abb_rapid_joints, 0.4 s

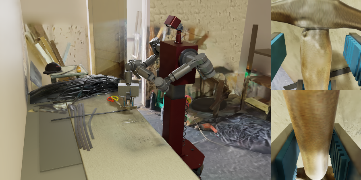R joints 153 -105 30 72 49 -88 3, 400 17 105, 16 38 -91, -93 37 -1, 24. L joints -143 -105 151 -67 -44 101 -134, 420 73 108, -2 -9 -100, 93 -37 1, 53. Camera 952 1677 842, -32 -88 -34, -94 34 0
T_ROB_R: MoveAbsJ [152.9,-104.8,29.9,72.2,48.7,-88.3,3.1], vmax, fine, tool0;
T_ROB_R: g_MoveTo 24.4;
T_ROB_L: MoveAbsJ [-143.2,-104.9,150.6,-66.8,-43.6,100.9,-133.7], vmax, fine, tool0;
T_ROB_L: g_MoveTo 52.7;

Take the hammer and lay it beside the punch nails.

T_ROB_R: MoveAbsJ [153.2,-104.8,30.0,72.4,49.0,-88.5,3.1], vmax, fine, tool0;
T_ROB_R: g_MoveTo 0.0;
T_ROB_L: MoveAbsJ [-143.0,-105.0,150.2,-66.8,-43.2,101.1,-133.5], vmax, fine, tool0;
T_ROB_L: g_MoveTo 0.0;
